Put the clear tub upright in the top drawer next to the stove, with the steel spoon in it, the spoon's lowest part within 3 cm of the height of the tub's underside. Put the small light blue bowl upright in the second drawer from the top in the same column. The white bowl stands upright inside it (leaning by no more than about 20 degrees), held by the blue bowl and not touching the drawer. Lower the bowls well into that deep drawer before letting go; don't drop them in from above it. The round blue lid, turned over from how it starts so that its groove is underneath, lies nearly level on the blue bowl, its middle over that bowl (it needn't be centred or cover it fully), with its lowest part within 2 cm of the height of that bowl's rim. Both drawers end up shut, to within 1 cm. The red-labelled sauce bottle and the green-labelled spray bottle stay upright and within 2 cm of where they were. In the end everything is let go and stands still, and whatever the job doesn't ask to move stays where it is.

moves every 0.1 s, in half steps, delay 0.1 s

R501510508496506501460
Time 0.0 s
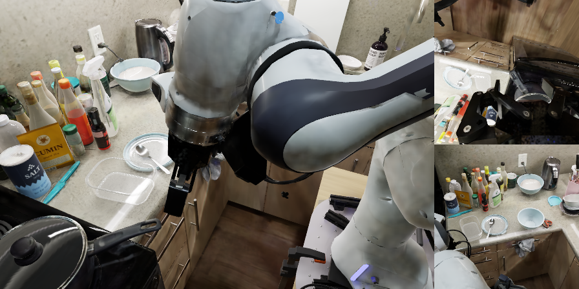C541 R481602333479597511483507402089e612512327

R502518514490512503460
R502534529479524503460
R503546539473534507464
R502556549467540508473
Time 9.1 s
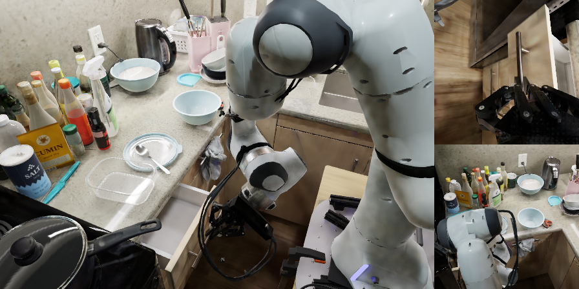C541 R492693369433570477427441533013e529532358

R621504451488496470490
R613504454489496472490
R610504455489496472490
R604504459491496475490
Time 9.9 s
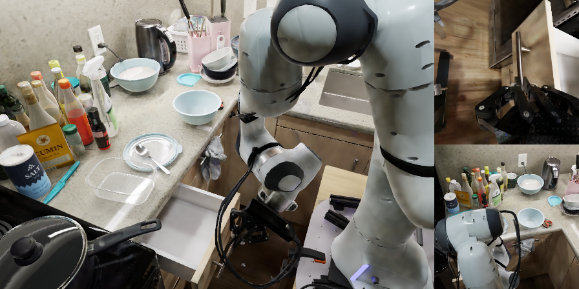C541 R508693362444579473419455537013e534527356

R555504479496494487490e509494507
R551504480495494489490
R540504485495494489490
R534504488495496489490
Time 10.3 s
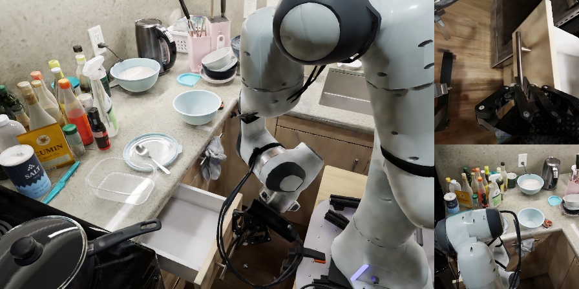C541 R510693361446580473418457537013e534527356

R530504490497496490490
R523504493497496492490
R517504496497496492490
R512504498497496494490
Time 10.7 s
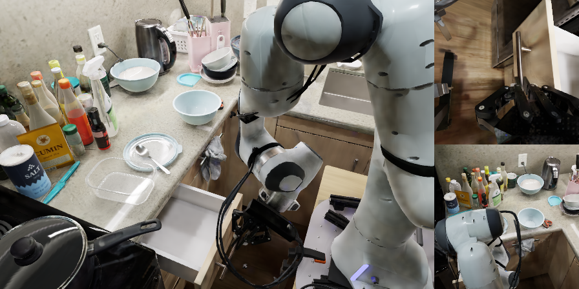C541 R510693361447580473417458537013e535526355

R512504498497496494490
R512504498497496494516
R512504498497496496516
R512504498499496496516
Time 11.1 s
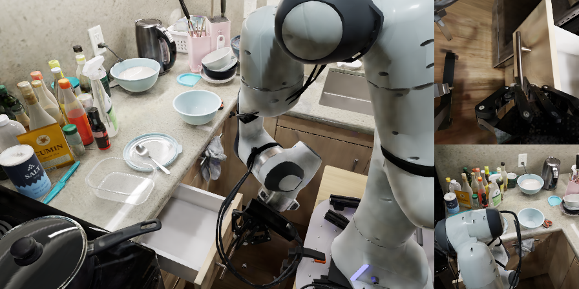C541 R510693361448581472417459538017e535526355

R509502495496494498507
R509502493496494498500
R507500495
R504500497
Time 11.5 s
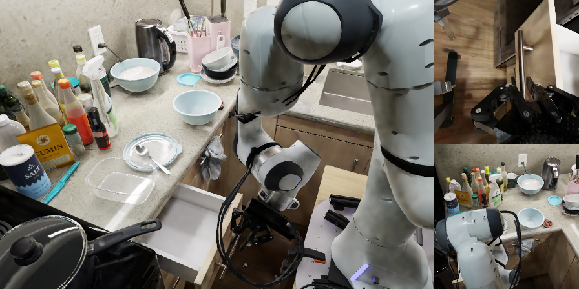C541 R511693361450581471416461537029e535526356

R502500496
hold
hold
hold
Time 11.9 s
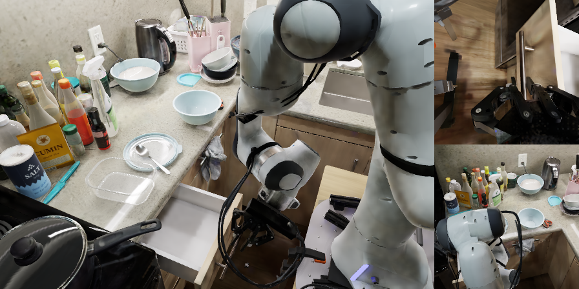C541 R511693361450581470415461536029e535526356

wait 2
R506474503
R513450508
R505408521500502498500
R496370532
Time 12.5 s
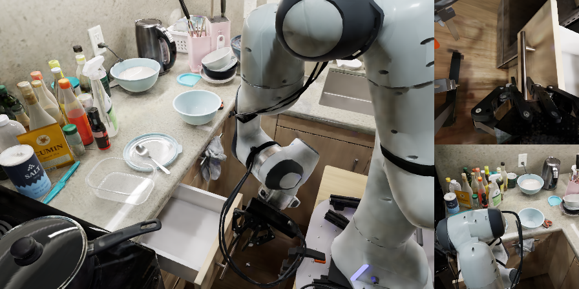C541 R512692361452582469414463535029e537525356

R464346544498504498500
R439336549497506496500
R423340553497504494500
R500500500500500500500
